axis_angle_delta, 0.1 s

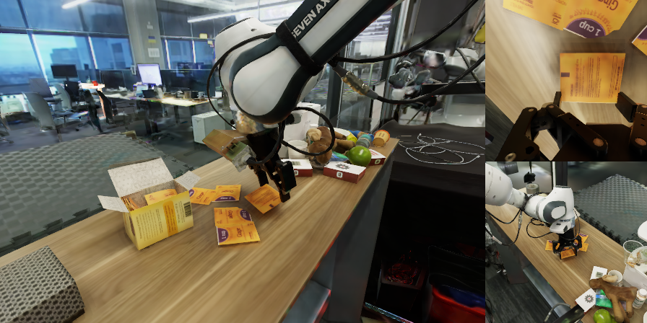R 647 -35 29, -9 -23 -97, 93 -36 0, 73. Camera 383 391 313, 59 -71 -38, -78 -63 -3

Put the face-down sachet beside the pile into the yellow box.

position: 0.7 -1.3 3.1; rotation: -0.79 0.04 0.61 11.1; gripper: 3.3
